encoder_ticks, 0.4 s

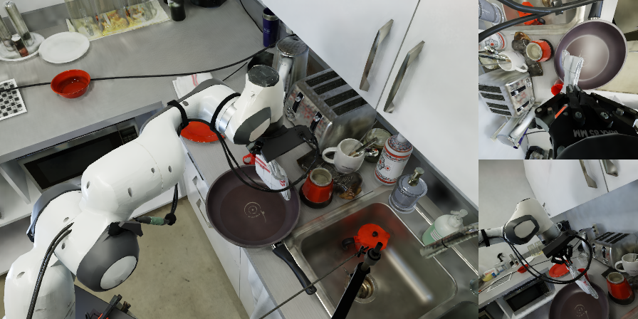R joints -14 21 -4 -82 4 115 -73, 694 -205 258, 20 -2 -98, -79 59 -18, 9. Camera 34 -424 1111, 55 26 -79, 43 -90 0
1892,2288,2001,1110,2092,3355,1223,9

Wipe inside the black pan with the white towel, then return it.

1880,2195,2006,825,2130,3539,1191,0
